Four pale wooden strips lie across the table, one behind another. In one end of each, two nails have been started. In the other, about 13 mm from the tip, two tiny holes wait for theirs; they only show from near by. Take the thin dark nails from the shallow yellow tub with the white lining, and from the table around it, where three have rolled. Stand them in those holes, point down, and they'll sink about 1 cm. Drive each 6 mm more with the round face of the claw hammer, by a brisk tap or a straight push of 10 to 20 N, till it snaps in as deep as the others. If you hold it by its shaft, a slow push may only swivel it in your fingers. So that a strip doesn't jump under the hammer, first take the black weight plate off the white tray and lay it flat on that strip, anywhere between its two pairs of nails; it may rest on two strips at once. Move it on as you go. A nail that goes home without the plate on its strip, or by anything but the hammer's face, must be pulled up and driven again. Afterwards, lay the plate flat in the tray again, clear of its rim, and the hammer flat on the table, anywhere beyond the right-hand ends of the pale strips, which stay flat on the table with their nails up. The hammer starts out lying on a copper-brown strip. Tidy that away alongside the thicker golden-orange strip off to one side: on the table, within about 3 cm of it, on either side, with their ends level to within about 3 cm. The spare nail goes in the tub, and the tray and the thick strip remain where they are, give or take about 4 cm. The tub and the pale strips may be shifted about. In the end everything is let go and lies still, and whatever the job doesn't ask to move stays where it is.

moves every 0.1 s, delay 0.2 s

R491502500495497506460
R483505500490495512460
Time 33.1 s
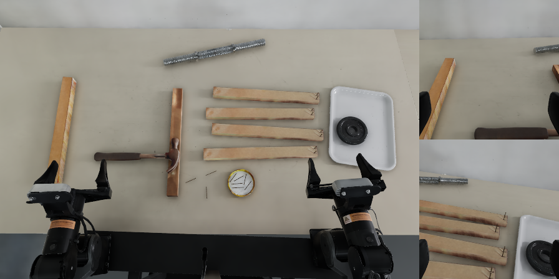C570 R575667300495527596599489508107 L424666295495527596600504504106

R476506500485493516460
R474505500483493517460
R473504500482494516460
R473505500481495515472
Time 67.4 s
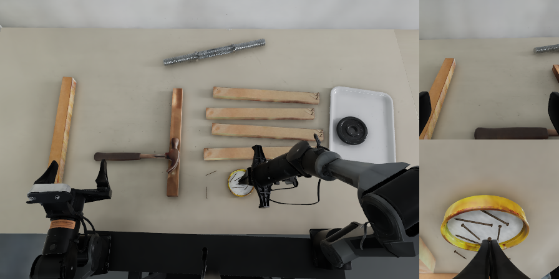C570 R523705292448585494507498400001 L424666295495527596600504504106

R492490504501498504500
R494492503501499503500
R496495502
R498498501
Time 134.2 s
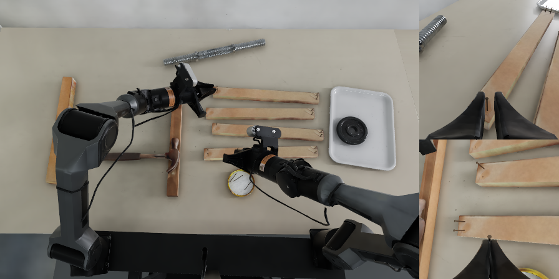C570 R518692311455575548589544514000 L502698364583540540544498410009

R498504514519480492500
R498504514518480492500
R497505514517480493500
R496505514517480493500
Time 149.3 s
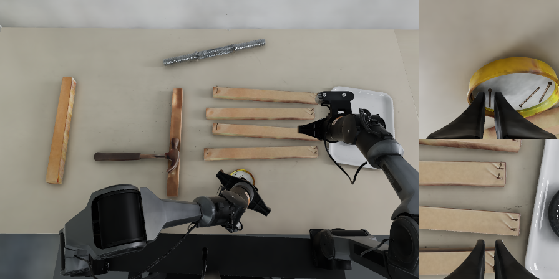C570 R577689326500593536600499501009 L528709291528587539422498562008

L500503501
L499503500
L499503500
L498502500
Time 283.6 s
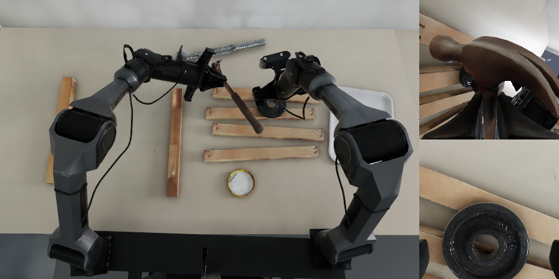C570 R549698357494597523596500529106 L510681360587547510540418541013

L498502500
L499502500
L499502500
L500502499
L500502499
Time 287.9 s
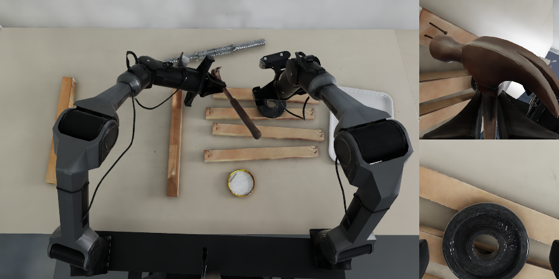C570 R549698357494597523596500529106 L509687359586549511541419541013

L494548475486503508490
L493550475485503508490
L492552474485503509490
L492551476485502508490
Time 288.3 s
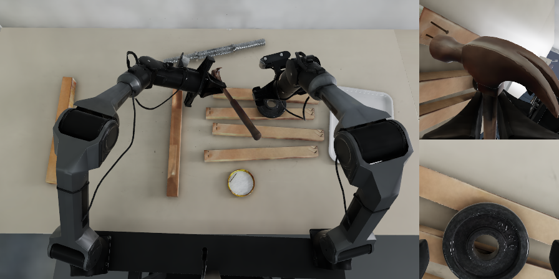C570 R549698357494597523596500529106 L509689358586550510542419542013

L491553475485502509490
L490556474484502509490
L490556474484502509490
L490555474484502509490
L490555474484502509490
L490555474484502509490
L490555474484502509490
L490555474484502509490
L490555474484502509490
L490555474484502509490
L490555474484502509490
L492534488491500506490
L495513502497498502490
L499494505500498498490
L504476507503499495490
L507458508506500491490
L510439510510501488490
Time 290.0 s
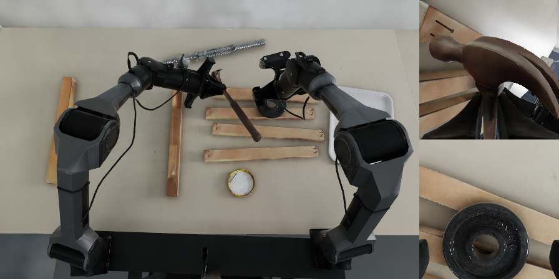C570 R549698357494597523596500529106 L510689358586550510542419542013

L505436511505500493490
L500434511501500499490
L497448509
L496465506504502498490
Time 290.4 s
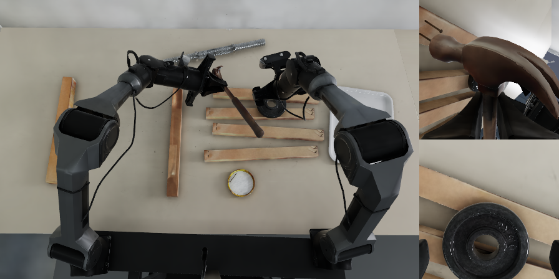C570 R549698357494597523596499529106 L510684360586549511540420545013

L497478504506503496490
L497481505506502496490
L497482506506502496490
L498480506506502495490
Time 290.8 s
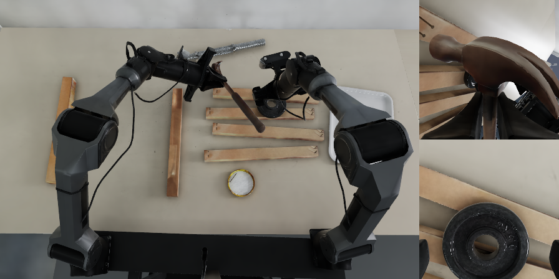C570 R549698357494597523596499529106 L509684360585552509543422546013

L499478507506501495490
L500476507506501494490
L500476507506501494490
L500475508507501494490
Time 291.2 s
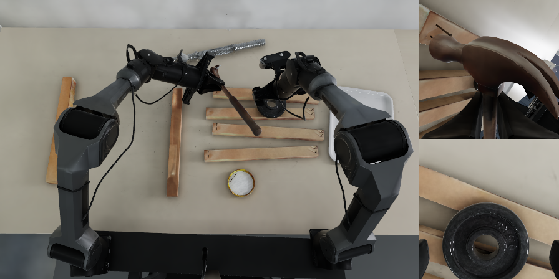C570 R549698357494597523596499529106 L508687360584553508544423547013

L500472508507501494490
L501470508507501494490
L501468508506500494490
L501467507506500494490
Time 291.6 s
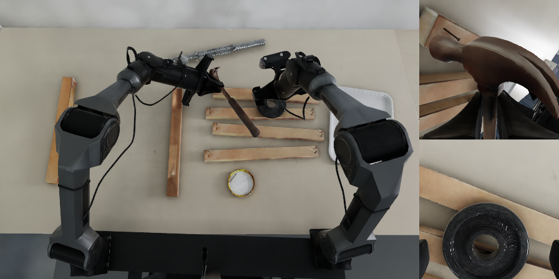C570 R549698357494597523596499529106 L508689360585553508544423546013

L501468507506500494490
L501467508507500494490
L502469507506501495490
L502475504505501496490
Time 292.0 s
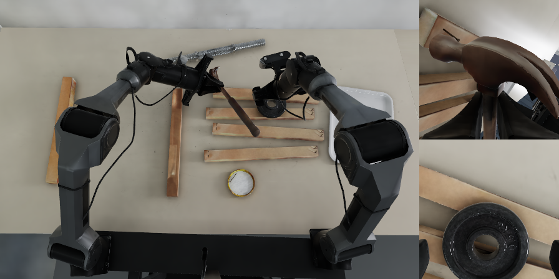C570 R549698357494597523596499529106 L508688361585551509542422546013

L502484502503501498490
L502494500
hold
L500502499
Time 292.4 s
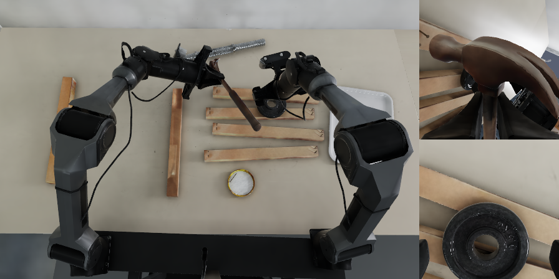C570 R549698357494597523596499529106 L508681362587548511540418542013

L500502499
L500502500
L500502500
L500502500
L499502500
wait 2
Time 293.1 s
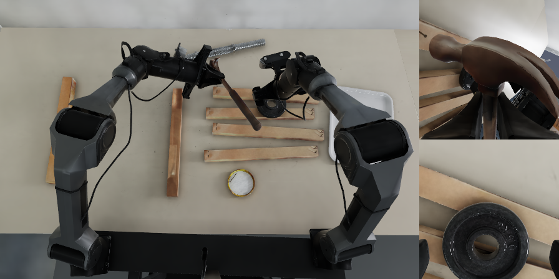C570 R549698357494597523596499529106 L508681362587548511540418542013

L505503500
L510505500
L508508501
L507511500
L504512501
L502512502
L501513501
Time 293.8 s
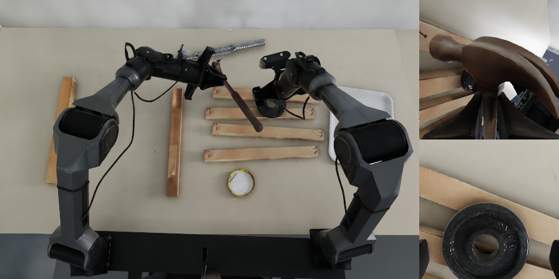C570 R549698357494597523596499529106 L510683362587548510541419542013

L500513500499499500490
L500514499
L499514498498500501490
L499514498498500502490
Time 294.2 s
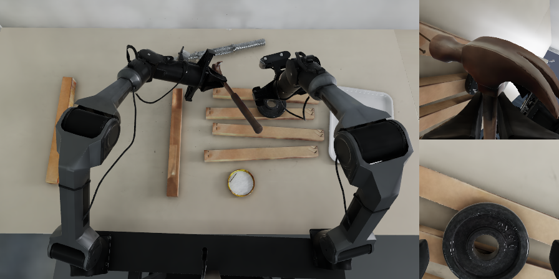C570 R549698357494597523596499529106 L510686362587549510541419542013

L499513498
L498514498
L498514498
L499513498
L499513498498499502490
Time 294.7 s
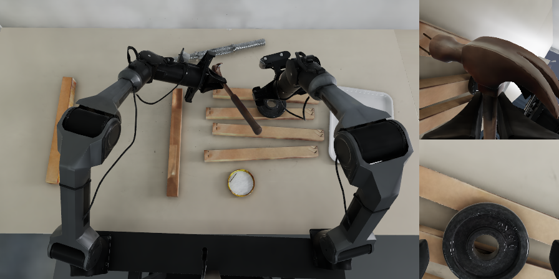C570 R549698357494597523596499529106 L510687362587549510541419541013

L499513498497499502490
L498513499497499502490
L499512498498499502490
L499511498
L499511498
L499510498
L499509498
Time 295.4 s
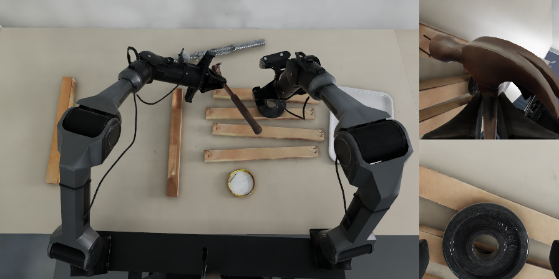C570 R549698357494597523596499529106 L510687362587549511541419542013

L499509497
L499508497
L499507498
L499507498
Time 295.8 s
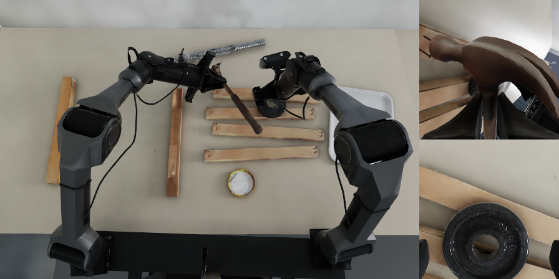C570 R549698357494597523596499529106 L510687362587549511541419541013

L499507498
L494520496496500504490
L490530494494499506490
L487536493492499507490
L486539493492499508490
L485542491491499508490
L485546490490499509490
L484548488490499509490
L484550487489499509490
L483552487489499510490
L483551487488499509490
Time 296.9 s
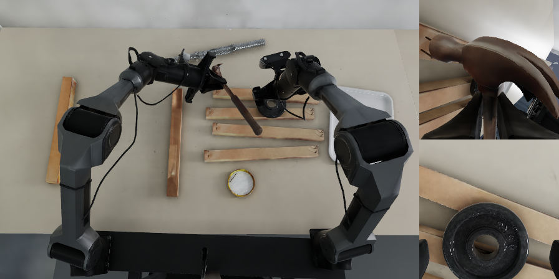C570 R549698357494597523596499529106 L510689362586550511542419541013

L483553487488499510490
L482556486487499510490
L482555486487499510490
L482555486487499510490
L482555486487499510490
L482555486487499510490
L482555486487499510490
L482555486487499510490
L482555486487499510490
L482555486487499510490
L482555486487499510490
L487543489490499508490
L491532491492499505490
L495521494494500503490
L498511496496500501490
L501498499498500498490
L502486502500500496490
L504476504502500494490
L498468497502502498490
L492459491502504501490
L483462480504510507490
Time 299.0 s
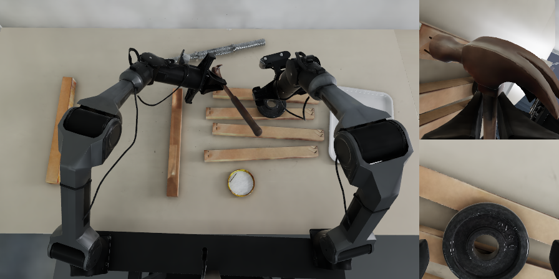C570 R549698357494597523596499529106 L510689362586550511542419542013

L476465471506515510490
L482463480508513506490
L481462481510513506490
L479463479511514507490
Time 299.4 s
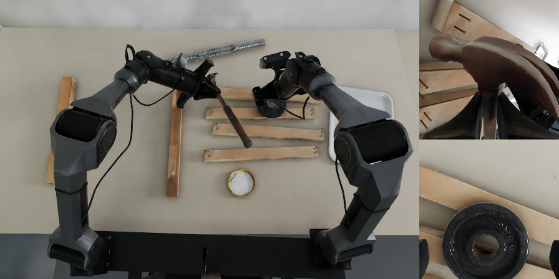C570 R549698357494597523596499529106 L503689353578562499558428538013

L484464484510512504490
R499508497500501501500 L482466482511513506490
R499516495 L479468479512515508490
R499516495 L484468485511512505490
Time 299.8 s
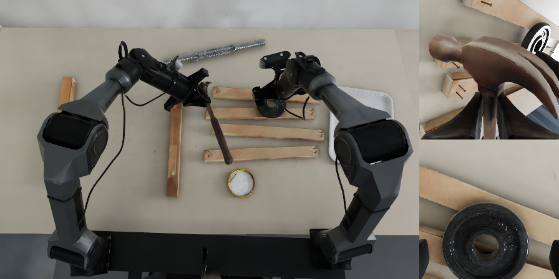C570 R549698357494597523596499529106 L497688345571570492569434528013

R499519496 L482470482511513506490
R499522497 L479472479512515508490
R499519497 L485472485511512506490
R498517497 L482474483511513507490
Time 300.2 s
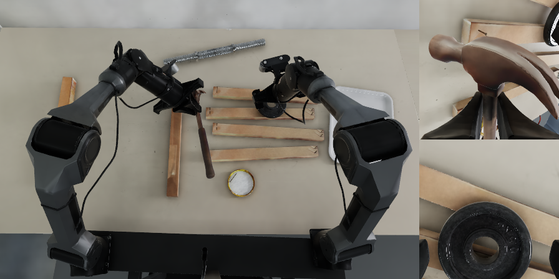C570 R549702357494597524596499529106 L489687338560579487580442515013

R498515497 L480476479511515509490
R498511497 L476478474512518512490
R498509496 L474480472513519513490
R498506496 L474482473513519513490
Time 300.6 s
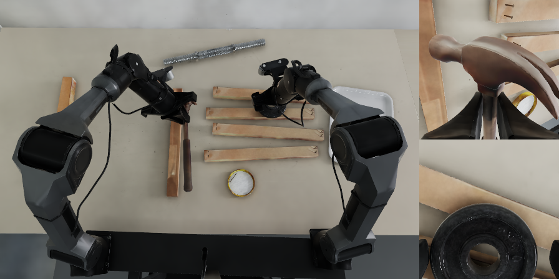C570 R549706357494597524596499529106 L481687330546588484589453499013

R498506496 L474484475513518513490
R498506496 L475486478514518513490
R498506496 L476487481514518513490
R499505496 L477489483514518514490
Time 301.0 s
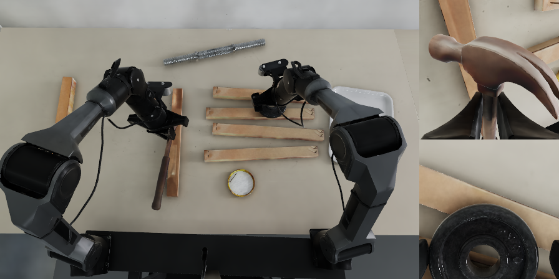C570 R549706357494597524596499529106 L471688318526595483593471478013

R499503497 L478491485514518514490
L479492487514517514490
L480493489514517514490
L482494492514516514490
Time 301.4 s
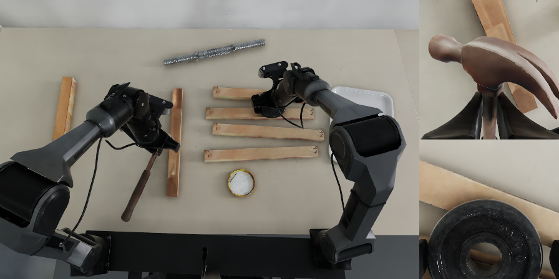C570 R549707356493597523596500528106 L462690308504599488589491456013

L484495494513516514490
L485496496513516514490
L486497497513516514490
L488497499513516514490
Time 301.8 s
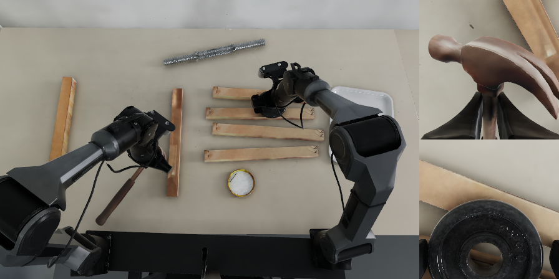C570 R549707356493597523596500528106 L455693302484599497579511439013

L490498501513516514490
L491498502513516514490
L493499504513516513490
L494501505513516514490
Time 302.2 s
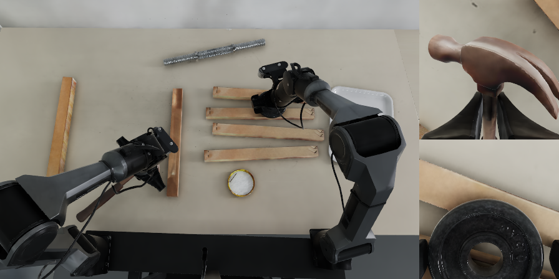C570 R549707356493597523596500528106 L450697298466594511561531427013

L495502505513515514490
L498507507510510509490
L501509508507504504490
L503508509505501500490
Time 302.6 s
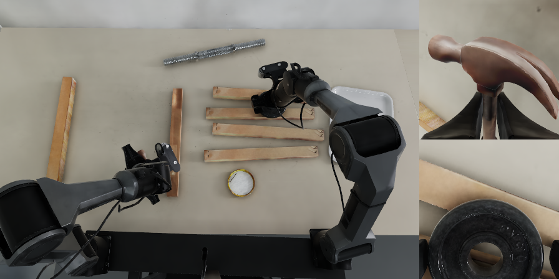C570 R549707356493597523596500528106 L447701297455585527541546421013

L504506508504500499490
L503504508504500499490
L503502508504499499490
L502499508504499499490
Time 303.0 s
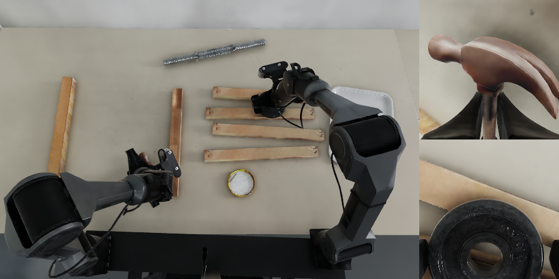C570 R549707356493597523596500528106 L447706297455585528540547421013

L502499508503499500490
L502499508503499500490
L502499508503499500490
L502497508504499500490
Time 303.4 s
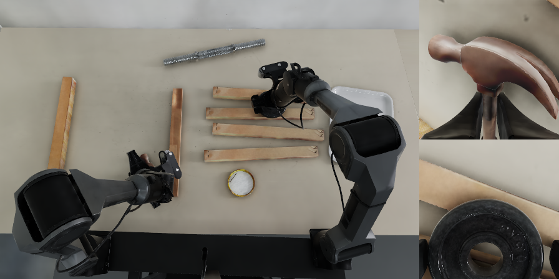C570 R549707356493597523596500528106 L448709297455585528540547421013

L502498508503499500490
L502497508503499499490
L502496507
L502496507
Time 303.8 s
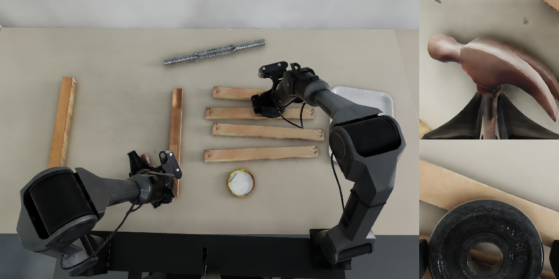C570 R549707356493597523596500528106 L447710297455584529540548422013

L503496507
L503496507
L503496506
L503496506
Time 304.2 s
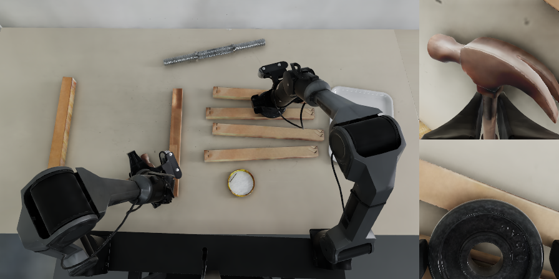C570 R549707356493597523596500528106 L447710297455584529540548422013

L503496505
L502496504
L500497502
L499497501
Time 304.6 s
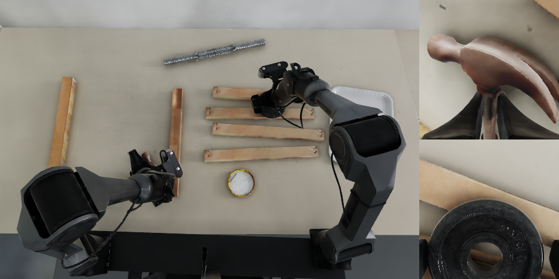C570 R549707356493597523596500528106 L448710299456585530540548422013

L499497501
L499498501
L499498500
hold
hold
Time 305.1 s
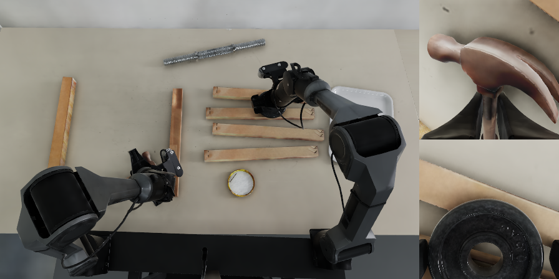C570 R549707356493597523596500528106 L448709299456584530540549423013

hold
hold
hold
R500500501501500500469 L500501500
R500501500501500500469 L500502500
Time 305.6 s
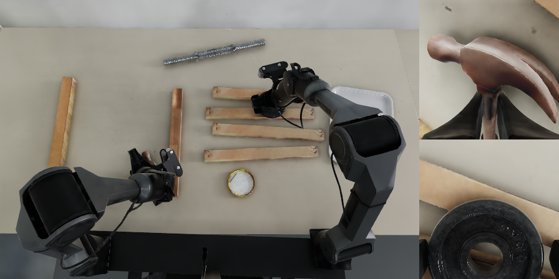C570 R549707356493597523596500528106 L448709299456584531540549423013

R501501500501500500481 L500502500500500500514
R501500501501501500481 L500501499500500500512
R501499500500501500481 L500500499500500500510
L501501499
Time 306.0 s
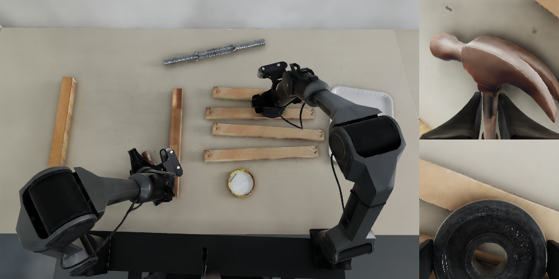C570 R548707356493597523596500528095 L448709299455584531540550423023

R501493500 L504499497
R500488500 L506497496
R500477500 L508489495502503494500
R501466500 L509482494504505490500
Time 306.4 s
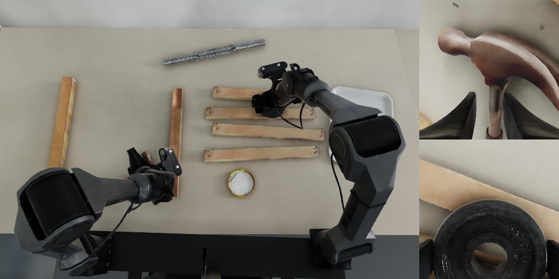C570 R548707356493597523596500528095 L448707299454583532540551424024

R514464499502504500490 L509484494504503488531
R527463502505507500490 L507489496503500489531
R536466505508509501490 L507493497502498490518
R543472501506511500490 L508495499501496490500
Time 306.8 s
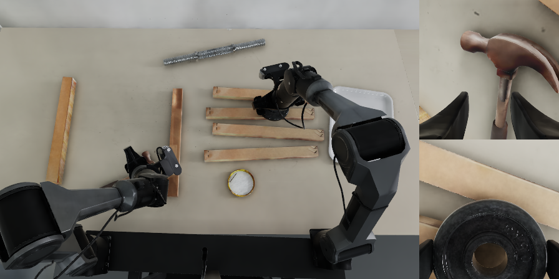C570 R551703352494598519597501525095 L450700300464585539544552427053

R544476499506511500490 L508496501501493489500
R541477500506511500490 L509497502500492489500
R542478501507511500490 L512497504500491488500
R543479502507512500490 L515497506500491488500
